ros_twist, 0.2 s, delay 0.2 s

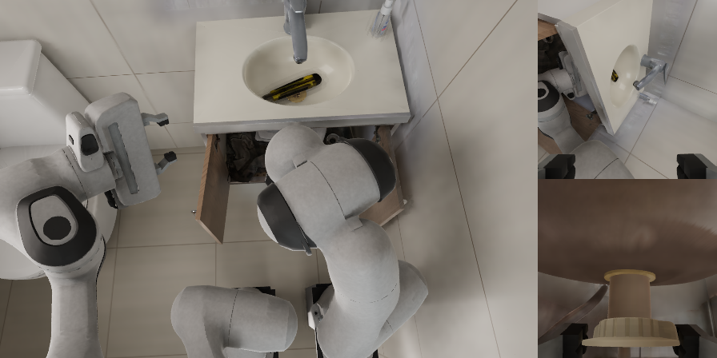R 564 -30 317, 92 -19 33, -20 -98 1, 57. L 311 238 640, 51 -79 -34, 52 -3 85, 66. Camera 29 56 1199, 33 0 -94, -5 -100 -2

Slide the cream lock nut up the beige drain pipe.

right_twist: {linear: {x: 0.000, y: 0.002, z: 0.002}, angular: {x: 0.00, y: 0.00, z: 0.00}}
right_gripper: {position: 0.016}
left_twist: {linear: {x: 0.000, y: 0.000, z: 0.000}, angular: {x: 0.00, y: 0.00, z: 0.00}}
left_gripper: {position: 0.069}
